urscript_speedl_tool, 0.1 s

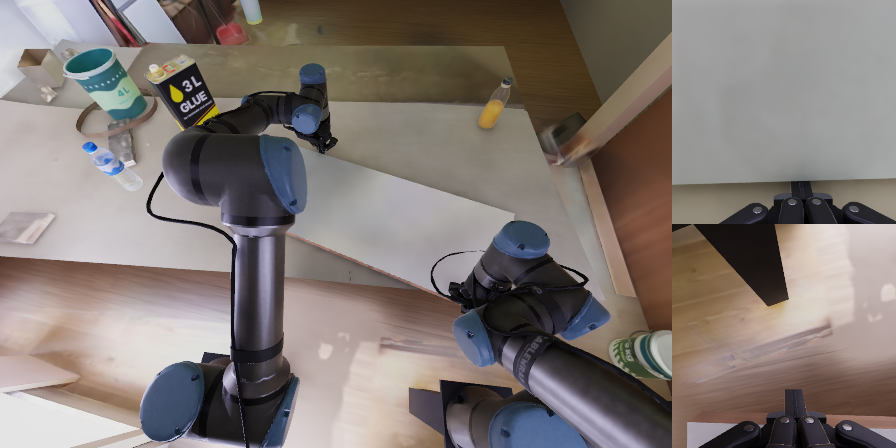R 306 735 149, -2 98 -20, -91 6 41, 1. L -91 740 735, -3 100 1, -91 -3 42, 1. Camera 758, -4 87 49, 100 5 0

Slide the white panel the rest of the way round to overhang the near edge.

speedl(in_tool([-0.012, -0.028, -0.004, 0.01, -0.01, -0.11]), a=5) # right
rq_move(255) # right
speedl(in_tool([0.054, 0.018, -0.001, 0.09, 0.01, -0.12]), a=5) # left
rq_move(255) # left
